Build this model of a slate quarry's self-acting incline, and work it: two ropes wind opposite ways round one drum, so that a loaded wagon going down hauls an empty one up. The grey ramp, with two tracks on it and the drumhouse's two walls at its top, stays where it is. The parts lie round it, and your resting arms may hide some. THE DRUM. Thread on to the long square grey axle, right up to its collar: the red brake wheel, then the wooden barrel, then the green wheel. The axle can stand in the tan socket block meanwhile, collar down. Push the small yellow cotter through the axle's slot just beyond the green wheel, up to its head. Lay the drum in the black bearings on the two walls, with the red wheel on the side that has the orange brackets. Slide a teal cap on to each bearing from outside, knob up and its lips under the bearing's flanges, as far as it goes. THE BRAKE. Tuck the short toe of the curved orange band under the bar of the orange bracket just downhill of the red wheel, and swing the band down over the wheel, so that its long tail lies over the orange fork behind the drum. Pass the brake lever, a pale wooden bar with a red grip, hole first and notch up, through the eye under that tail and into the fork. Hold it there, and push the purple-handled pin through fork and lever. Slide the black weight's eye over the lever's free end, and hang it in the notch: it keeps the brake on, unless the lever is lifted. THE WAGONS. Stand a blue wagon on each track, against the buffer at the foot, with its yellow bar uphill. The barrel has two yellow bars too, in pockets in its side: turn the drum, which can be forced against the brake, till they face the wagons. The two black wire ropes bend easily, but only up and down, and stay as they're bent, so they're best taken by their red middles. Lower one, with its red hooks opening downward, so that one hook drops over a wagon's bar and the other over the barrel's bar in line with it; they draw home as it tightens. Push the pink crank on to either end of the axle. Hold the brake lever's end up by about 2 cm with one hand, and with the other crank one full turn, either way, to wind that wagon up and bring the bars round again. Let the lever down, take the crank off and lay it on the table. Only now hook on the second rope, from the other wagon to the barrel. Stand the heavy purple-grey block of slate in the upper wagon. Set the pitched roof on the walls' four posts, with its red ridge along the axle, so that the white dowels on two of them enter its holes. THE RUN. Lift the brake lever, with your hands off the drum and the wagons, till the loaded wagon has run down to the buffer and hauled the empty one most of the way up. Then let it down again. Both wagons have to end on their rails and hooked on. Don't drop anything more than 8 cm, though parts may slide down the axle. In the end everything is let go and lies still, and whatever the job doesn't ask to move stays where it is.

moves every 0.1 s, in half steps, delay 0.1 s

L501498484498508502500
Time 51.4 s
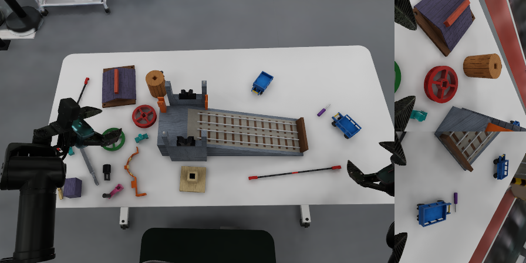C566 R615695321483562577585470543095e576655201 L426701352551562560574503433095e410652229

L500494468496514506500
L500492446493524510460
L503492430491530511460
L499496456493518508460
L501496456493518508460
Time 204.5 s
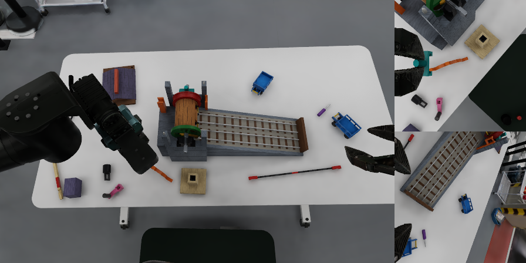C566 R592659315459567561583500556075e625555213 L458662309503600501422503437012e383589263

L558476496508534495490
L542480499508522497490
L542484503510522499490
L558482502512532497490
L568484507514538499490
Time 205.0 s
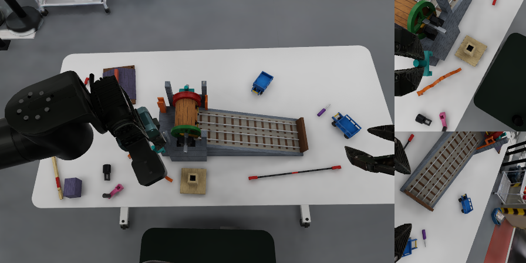C566 R592659315459567561583500556075e625555213 L470658308507600507410509458012e387589267

L557488512516534503490
L537492509510520503490
L530500508508518505490
L529506512511520509490
L527506510509520509490
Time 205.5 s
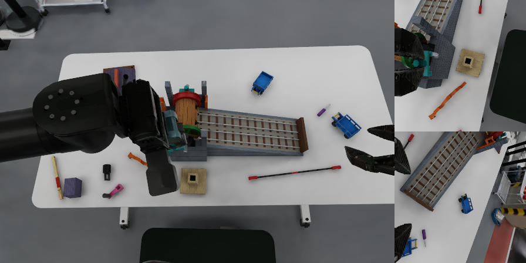C566 R592659315459567561583500556075e625555213 L481656310507599516402509482012e394588274

L516504505506512504490
L510506507506508504490
L510510507506510506490
L510510505506510506490
L510510507506508506490
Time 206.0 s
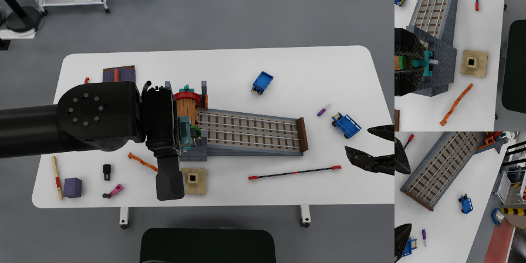C566 R592659315459567561583500556075e625555213 L485658312503598521400505494012e400587279

L508512505504510506490
L506512504504510506490
L504508506504506504490
L502504504
hold
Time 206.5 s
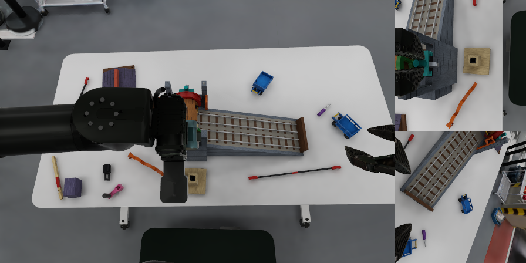C566 R592659315459567561583500556075e625555213 L487661312501597523400500501012e403588281

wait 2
L500510504
L500522506
L498524504
L498520502
L500510504
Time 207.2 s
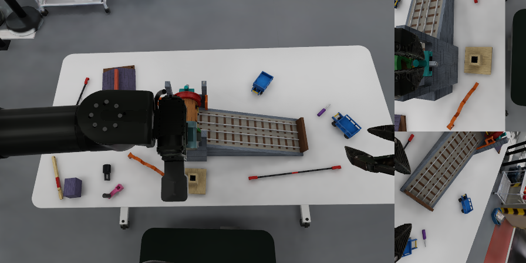C566 R592659315459567561583500556075e625555213 L487664314500597524400500501012e403589281

L502504506
L501502508
L501500510
L501500512
L501500514
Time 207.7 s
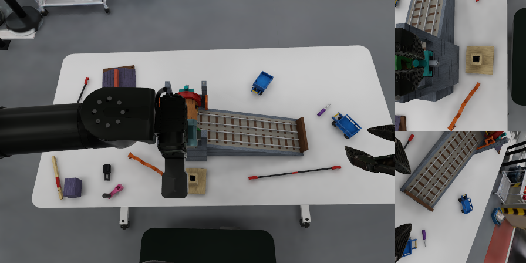C566 R592659315459567561583500556075e625555213 L487665315500597524400500501012e404589281

L501498510
L501498510
L501498512
L501498510
L502498506
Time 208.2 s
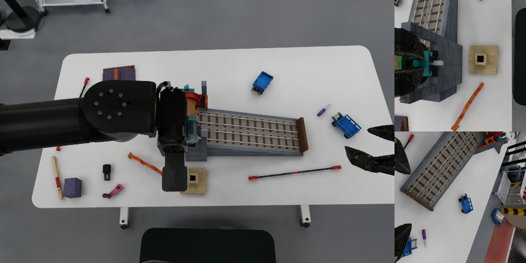C566 R592659315459567561583500556075e625555213 L486665318500597523400500501012e404589282

L502498506
L502498506
L502498506
L502498506
L502498506
L502498506
L502498506
L502498506
L502498506
L502498506
L502498506
L502498506
L502498506502500500514
L502498506502500500513
L500498504500500498511
hold
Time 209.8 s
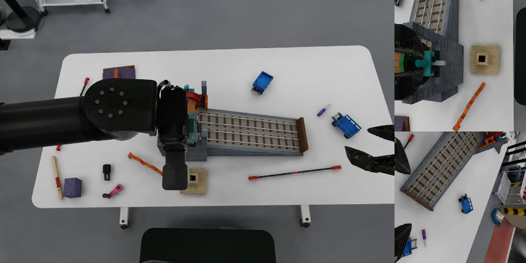C566 R592659315459567561583500556075e625555213 L487665319500597524400500502021e405589282

hold
hold
hold
L500478494
L501456488
L499448486494494496500
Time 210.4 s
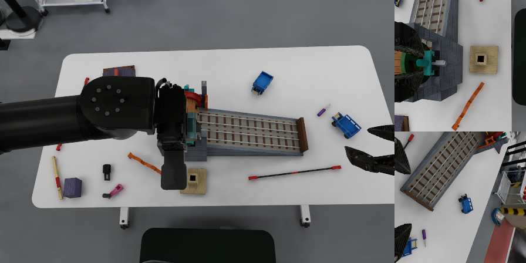C566 R592659315459567561583500556075e625555213 L486662318500597523400500501023e404588281

L493452483487488491500
L483462487481484489500
L477472488477482486500
L469482490473480484506
L463488489473478484506
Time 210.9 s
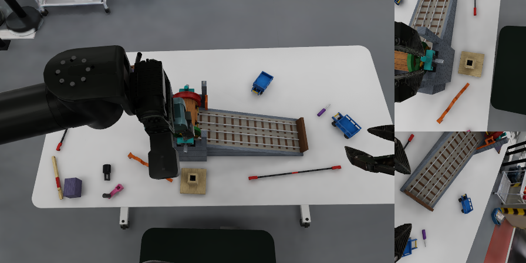C566 R592659315459567561583500556075e625555213 L483653313508599507401508489024e398585278

L459496491473478486505
L457500491471480486500
L454508493471478486500
L452516497473476486500
L452524499475474486500
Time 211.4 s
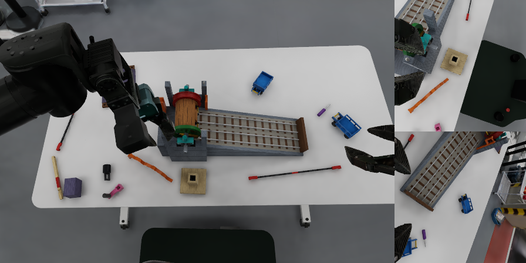C566 R592659315459567561583500556075e625555213 L473652311522596484407516467029e390588271

L452532501475474488500
L454544501475474488500
L456554503473472488500
L460562501473472490500
L464568501474472492500
